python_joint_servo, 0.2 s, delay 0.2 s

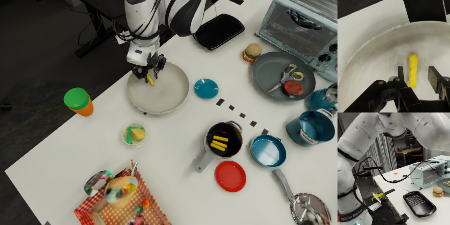R joints -2 49 -49 -119 60 139 -69, 336 -445 29, 0 0 -100, 37 93 0, 40. Camera 699 -755 654, -29 34 -89, 76 65 0
arm.servo_j([-0.037, 0.851, -0.848, -2.077, 1.048, 2.431, -1.211])
arm.gripper.move(0.040)

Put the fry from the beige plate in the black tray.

arm.servo_j([-0.055, 0.868, -0.826, -2.065, 1.071, 2.445, -1.231])
